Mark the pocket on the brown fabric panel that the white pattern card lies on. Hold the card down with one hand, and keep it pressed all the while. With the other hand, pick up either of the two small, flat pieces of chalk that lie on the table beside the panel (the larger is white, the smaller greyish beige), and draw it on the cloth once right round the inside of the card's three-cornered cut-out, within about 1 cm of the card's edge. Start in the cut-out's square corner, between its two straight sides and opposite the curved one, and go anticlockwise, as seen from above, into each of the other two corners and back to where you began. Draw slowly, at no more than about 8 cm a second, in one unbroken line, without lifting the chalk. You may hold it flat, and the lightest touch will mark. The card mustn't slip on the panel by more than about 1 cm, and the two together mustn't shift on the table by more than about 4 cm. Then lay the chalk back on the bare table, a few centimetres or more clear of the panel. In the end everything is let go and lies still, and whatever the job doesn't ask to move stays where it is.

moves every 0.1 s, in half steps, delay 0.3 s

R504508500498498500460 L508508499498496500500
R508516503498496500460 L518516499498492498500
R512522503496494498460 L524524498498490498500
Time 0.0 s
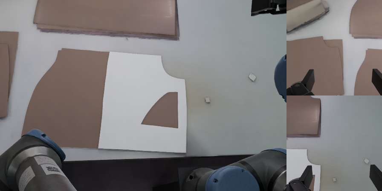C567 R590616347500588548600498502088 L407613335495587548600502507087

R512522505498494498471 L524524498498490496500
R512522503496494498486 L524524498496490498500
R514522503 L524524500496490496500
R512522503496496500500 L524524500498490498500
R512522505496494500500 L524526498498490496500
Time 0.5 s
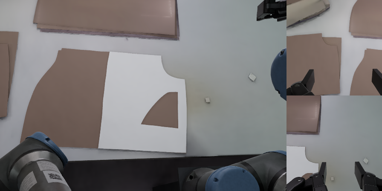C567 R592620348500589546600498506044 L412617335493588546599500514087

R508516503 L518516497498494498500
R510516503 L516516497498494498500
R510516503498496498500 L518518499498492498500
R512520503498494498500 L524526500496490498500
R512522503496494498500 L524524498496490498500
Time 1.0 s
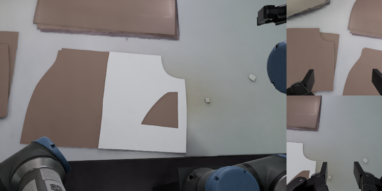C567 R594624348498590544600497509044 L416621335492589544598499520087

R512522503496496500500 L524524498496490498500
R512522505496496498500 L524524498498490496500
R512522503498494498500 L524524498498490496500
R512524503498494498500 L522526497498490498500
R510516503 L516516499498494500500
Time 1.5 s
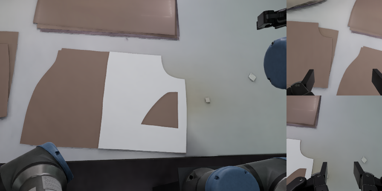C567 R597629349498591541599496513044 L422627334490590542596497528087

R508514503498496500500 L516518499498494498500
R510516503498496500500 L518520499496492496500
R512522503496494498500 L524526498496490496500
R512522503496494498500 L524524498496490498500
R512522503496494498500 L524524498498490498500
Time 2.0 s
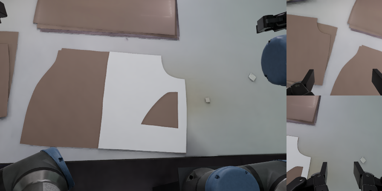C567 R599633349497592540598496517044 L426631334490591540594496534087

R512522503 L524524498498490498500
R512522505496496500500 L524526500498490498500
R512522503496494500500 L524526498496490498500
R510514503 L516518499496492498500
R510514503498496498500 L516518499498492498500
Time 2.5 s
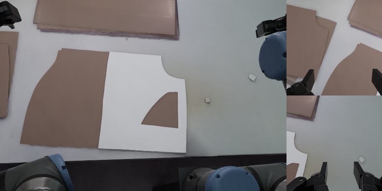C567 R602639350497593537598495521044 L431636334489592537591495541087

R510516503498496498500 L518520499498492498500
R512522503498494498500 L524524498498490496500
R512522503498494500500 L524524498496490496500
R512522505496494500500 L524526498496490498500
R512522505496496500500 L524526498496490498500
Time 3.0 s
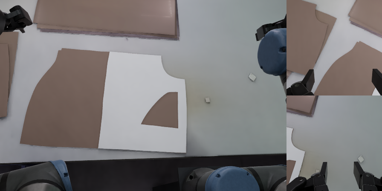C567 R604643351496594534597495525044 L436640333488593535588494548087

R512522503496496498500 L522526497498490498500
R512522503498496498500 L524524498498490496500
R510516503 L516518499498494498500
R510514503498496500500 L516518499496494498500
R510516503498494500500 L518520497498492498500
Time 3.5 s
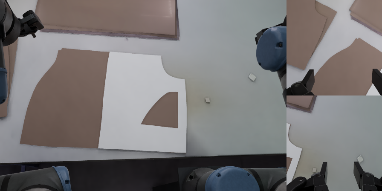C567 R606648351496595532596495529044 L441646333488594532583492555087

R512520503496494498500 L524526498496490498500
R512522503498494498500 L524524498498490498500
R512522503496496498500 L522526497496490498500
R512522503498494500500 L524524498498490498500
R512522505496494500500 L524526498496490498500
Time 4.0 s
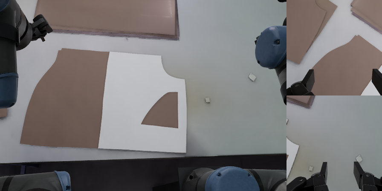C567 R609652352496595529594494533044 L446650333487595529580492560087

R514522505498494498500 L524524498498490498500
R508516503 L516518497498494498500
R508514503498498498500 L516518497498494498500
R510516503496496500500 L518520499496492498500
R514522503496494500500 L524526498496490496500
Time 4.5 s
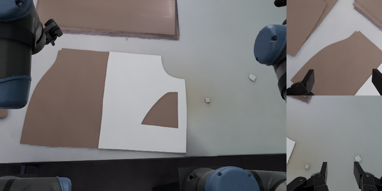C567 R611657352495596527593494537044 L451655332487596526574492566087

R512520503498494500500 L522524497498490498500
R512520503498494498500 L524524498498490498500
R512522503496494498500 L524524498498490498500
R512522503496494498500 L524526498496490496500
R512522503 L522524497496490496500
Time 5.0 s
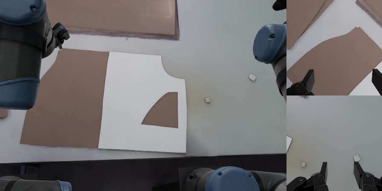C567 R613661353495597525591494541044 L455660332487596524570492571087

R508514503 L516518497498492498500
R510516503498496500500 L516518497498494498500
R510518503496494498500 L518520497498492498500
R512522503496494498500 L524526498496490498500
R512520505498496498500 L524524498498490498500
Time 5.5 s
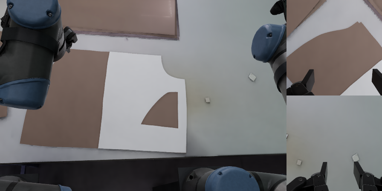C567 R615665353495597522590494543044 L460664332488597521564491576087

R512522505498494500500 L524526498498490498500
R512522503496494500500 L522524497498490498500
R512522503496494500500 L524526498496490498500
R512520503496496498500 L522524497496490498500
R510514503 L516518497498494498500
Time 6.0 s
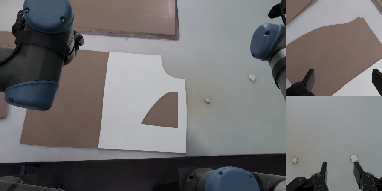C567 R618671354495598519588495548044 L465669331489598518558491581087

R510514503498496498500 L516516499498494498500
R510518503 L518520497498492498500
R512524503498494498500 L524524498496490496500
R512522503496494498500 L524522498498490496500
R512522503496494498500 L524526498496490496500
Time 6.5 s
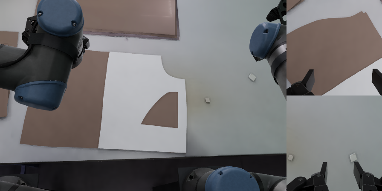C567 R620674355496598517586495551044 L469674331489598515552493585087

R512522503496494500500 L524526498498490498500
R512522503 L524526498498490498500
R512522503496494500500 L524524498498490498500
R510514505 L516518497498492498500
R510514503498496498500 L516518497498494498500
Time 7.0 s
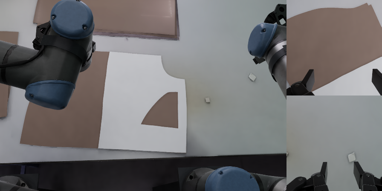C567 R623680355496599514583496555044 L475679331491599513545492589087

R510516503498496498500 L518518499498492498500
R512522503498494498500 L522526495496490498500
R512524503496494498500 L524526498496490496500
R512522505496494498500 L524522500498490496500
R512522503496496498500 L524524500498490496500
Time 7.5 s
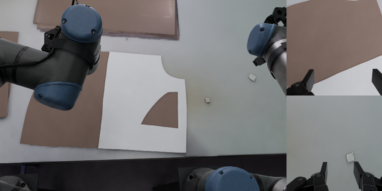C567 R625684356496599512581496558044 L479684330491599510539494592087

R512520505498496500500 L522524497498490498500
R514520503498496500500 L524526498496490498500
R508516503 L516518497496494498500
R508514503498496498500 L516516497498494498500
R510516505498494498500 L518514501500494498500
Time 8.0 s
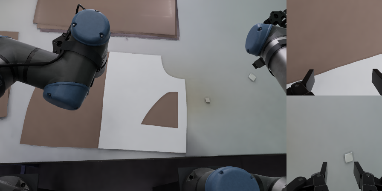C567 R627689356497600509579497561044 L484689330493599508531494595087

R512522505496494498500 L524522500498490498500
R512522505496494500500 L524526498496490498500
R512522503498496498500 L524524500498490496500
R512522503498494498500 L524522502498490496500
R512522503498494498500 L524522502498490496500
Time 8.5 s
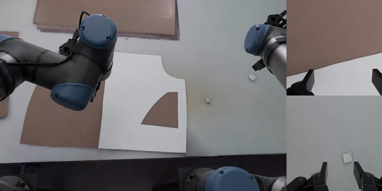C567 R629693357497600506577498564044 L488694329494600505525496597087

R512522503496494500500 L522526497496490498500
R510514505 L518514501498492498500
R508516505498496498500 L518514501498492498500
R510516505498496498500 L520516501500492498500
R510522503496494498500 L524524502498490498500
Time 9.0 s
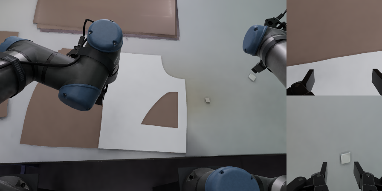C567 R631698357498600504574499567044 L493700329496600503518498598087

R510522503496494500500 L522524501498490496500
R510522503496494498500 L522524499498490496500
R512522505 L524524502498490496500
R512522505498496498500 L522528495496490498500
R512522505498494500500 L522526497496490498500
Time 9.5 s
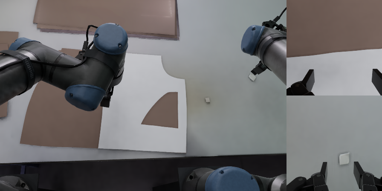C567 R633703358499600501571500570044 L497704329499600502510498599087

R508516503 L516514501500494498500
R508514503 L514514503
R506514502 L512514503
R506518500 L514520499
R506516500 L512518499
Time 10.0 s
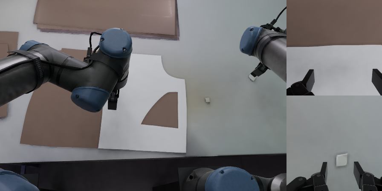C567 R635707358500600500569500573044 L501709329500600500504500600087

R506514500 L512516499
R506512502 L512514499
R504512502 L510514499
R504510500 L510512501
R504510500 L508510501
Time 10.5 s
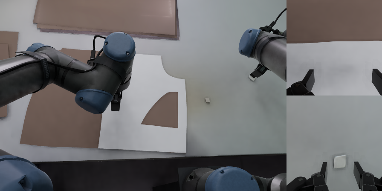C567 R636710358500600500569500573044 L504713328500600500504500600087

R504508500 L508510501
R504508500 L508508501
R504506500 L508508501
R504506500 L506506500
R502506500 L506506502
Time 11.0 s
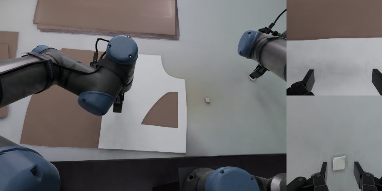C567 R637712359500600500569500573044 L505715328500600500504500600087

R502506500 L506504502
R502506500 L506504500
R502506500 L506502502
R502506500 L506502502
R504504500 L506504502
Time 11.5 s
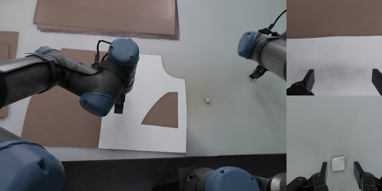C567 R637714359500600500569500573044 L506717328500600500504500600087

R504504500 L506504502
R504504500 L506504502
R502504502 L506502502
R502504502 L506502502
R502504500 L506502502
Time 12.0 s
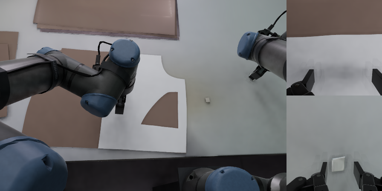C567 R637715359500600500569500573044 L507718328500600500504500600087

R502504500 L506504504
L506502504
L504500504
L504498502
hold
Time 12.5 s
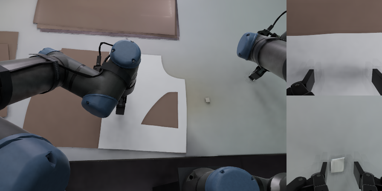C567 R638716359500600500569500573044 L507719328500600500504500600087

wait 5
L500502500
L500504500
L500504500
L498504500
L498504498
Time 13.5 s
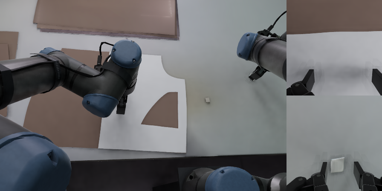C567 R638716359500600500569500573044 L508719328500600500504500600087

L498506498
L498506498
L498508496
L496506496
L496506496
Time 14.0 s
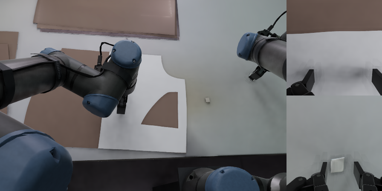C567 R638716359500600500569500573044 L508720329500600500504500600087

L496508496
L496508496
L496508496
L496506494
L496508496
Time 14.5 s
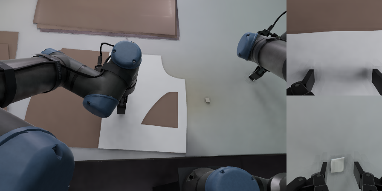C567 R638716359500600500569500573044 L508721329500600500504499600087

L496508496
L496508496
L496506494
L500500500
hold
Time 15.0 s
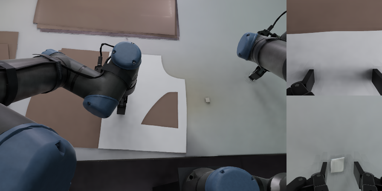C567 R638716359500600500569500573044 L508721329500600501504499600088

L500498500
hold
hold
L500502500
hold
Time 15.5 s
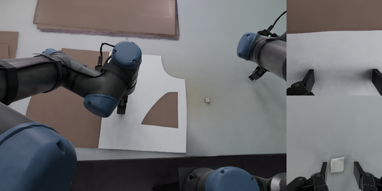C567 R638716359500600500569500573044 L508721329500600500504500600088

L500504500
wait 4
R500502500
R498504500
R498504500
R498504500
R498504500
R496504498500502500500
R496504498
R496502500
R496502500
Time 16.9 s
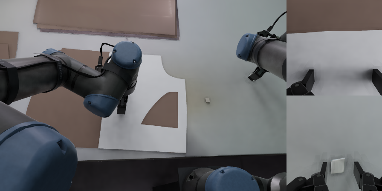C567 R638717359500600500569500572044 L508721329500600500504500600088

R496504500
R496506500
R498504500
hold
R498502500
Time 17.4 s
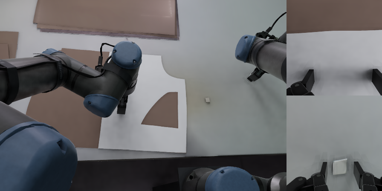C567 R637717358500600500569500572044 L508721329500600500504500600088

R498504502
R498504500
hold
R500502500
hold
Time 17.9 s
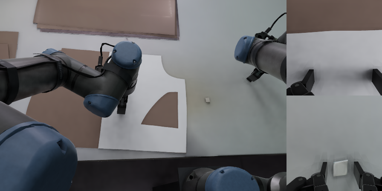C567 R637718358500600500569500572044 L508721329500600500504500600088

hold
hold
hold
R500500502
R500502500
hold
hold
hold
R500504498
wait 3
R500502500
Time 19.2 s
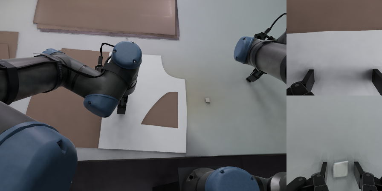C567 R637719358500600500569500572044 L508721329500600500504500600088

hold
hold
hold
R500502500
hold
R500500500
hold
R500498500
R500496498
R500494498
R500494500
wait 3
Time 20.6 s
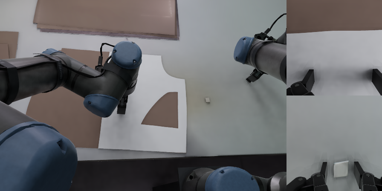C567 R637719358500600500569500572044 L508721329500600500504500600088

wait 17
R500500500500500500460
R500500500500500500460
R500500500500500500460
R500500500500500500471
R500500500500500500477
R500500500500500500477
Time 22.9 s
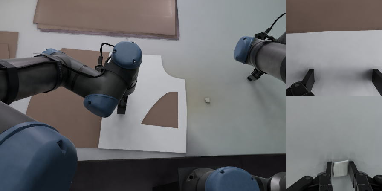C567 R637718358500600500569500572023 L508721329500600500504500600088

R500500500500500500477
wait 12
R500496500
R500490500
R469468482500510500490
R438450464500518500490
R413438448500524500490
R415440448500524500490
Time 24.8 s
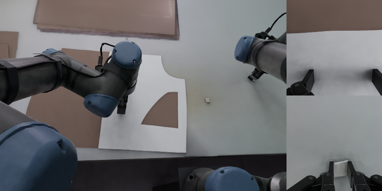C567 R636717357500600500570500571023 L508721329500600500504500600088

R434464462500520500490
R456486473500514500490
R471502482500510500490
R471500482500510500490
R471502484500510500490
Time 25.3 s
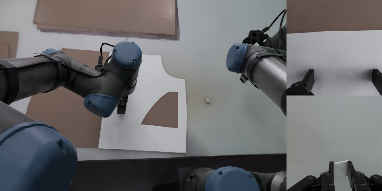C567 R620706348500600500581500558023 L508721329500600500504500600088

R471502482500508500490
R471502482500508500490
R475502486500508500490
R475502486500508500490
R475502484500508500490
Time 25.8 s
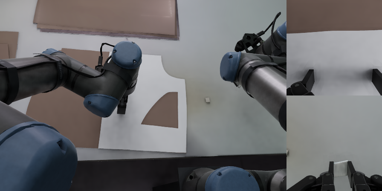C567 R614706344500600500585500553023 L508721329500600500504500600088

R471502482500510500490
R471504484500510500490
R471504484500510500490
R471502482500510500490
R471502482500510500490
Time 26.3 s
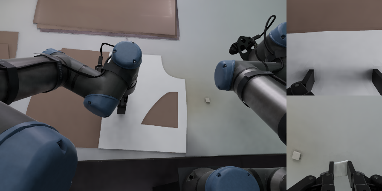C567 R608706340500600500589500546023 L508721329500600500504500600088

R477502484500508500490
R477504484500508500490
R475504484500508500490
R471504484500510500490
R471504484500508500490
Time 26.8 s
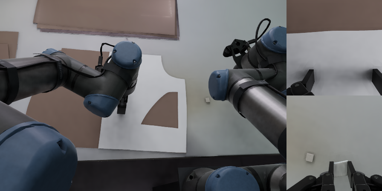C567 R602707337500600500592500540023 L508721329500600500504500600088

R471504482500510500490
R471504482500510500490
R471504482500510500490
R477504486500508500490
R477504484500508500490
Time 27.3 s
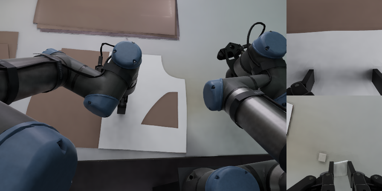C567 R595707333500600501595500533023 L508721329500600500504500600088

R477506484500508498490
R471506482500508498490
R473506482498508500490
R473506482500510500490
R473506482500510500490
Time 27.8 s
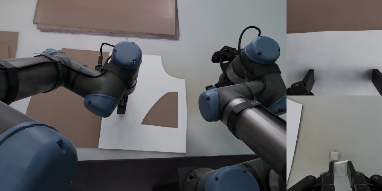C567 R590708330500600501596500526023 L508721329500600500504500600088

R471506482500510500490
R477504486500508500490
R477506484498508500490
R475506484500508500490
R473508482500510500490
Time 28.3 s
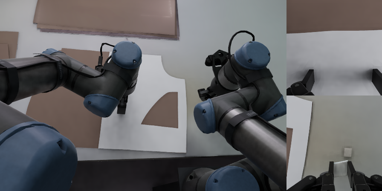C567 R584709326500600501598500519023 L508721329500600500504500600088

R471508480500510500490
R473508482500510500490
R471506482500508500490
R473506482500510500490
R477506486500508500490
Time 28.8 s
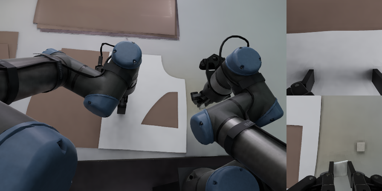C567 R578710322500600501599500512023 L508721329500600500504500600088

R479508485498508500490
R477508484500508500490
R471508482500510500490
R473508482500510498490
R473508482500508498490
